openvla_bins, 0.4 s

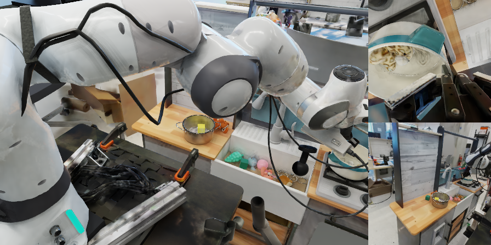R 507 83 901, 32 60 73, -59 -48 65, 6. Camera 663, -1 -81 -58

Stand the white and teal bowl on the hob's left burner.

128 128 128 128 128 128 8
